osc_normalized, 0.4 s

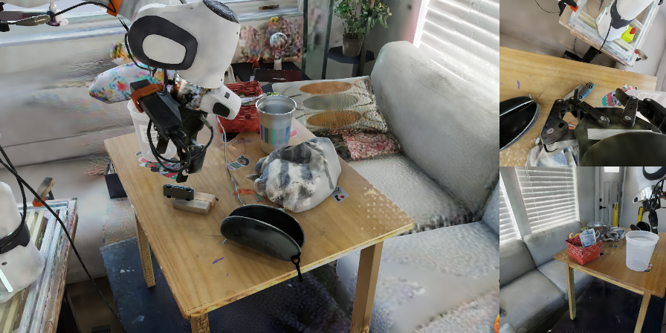R 384 -25 87, -34 6 -94, -42 88 20, 88. Camera 417 -823 647, 13 80 -58, 99 -16 0

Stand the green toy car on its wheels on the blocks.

[0.031, 0.027, -0.006, -0.242, 0.101, 0.343, -0.99]
